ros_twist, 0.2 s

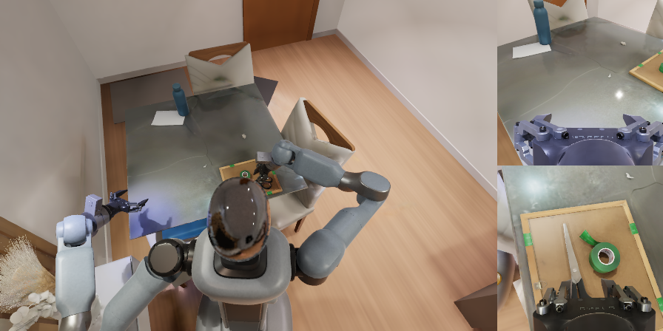R 478 -31 66, 11 38 -92, 98 11 16, 43. L 298 459 202, 75 -28 -60, -36 -93 -2, 103. Camera -192 -31 1198, 55 3 -83, 4 -100 0

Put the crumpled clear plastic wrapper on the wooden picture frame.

right_twist: {linear: {x: 0.139, y: 0.025, z: 0.047}, angular: {x: 0.25, y: -0.05, z: -0.56}}
right_gripper: {position: 0.050}
left_twist: {linear: {x: 0.000, y: 0.000, z: 0.000}, angular: {x: 0.00, y: 0.00, z: 0.00}}
left_gripper: {position: 0.103}
